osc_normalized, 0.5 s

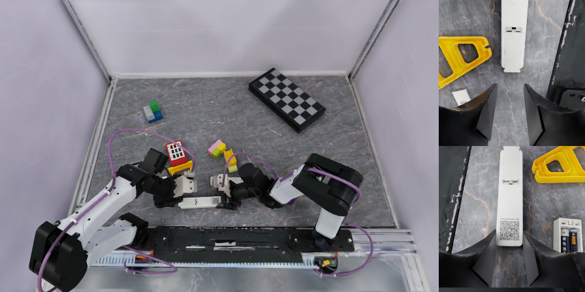R 134 43 19, -7 89 -45, 100 7 -1, 36. L 127 194 62, 3 -48 -87, -100 -8 2, 38. Camera -161 7 953, 49 3 -87, 1 -100 -3

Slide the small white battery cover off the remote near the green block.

[0.000, 0.000, 0.000, 0.000, 0.000, 0.000, 0.39, -0.003, -0.002, -0.001, 0.002, -0.001, -0.003, 0.09]
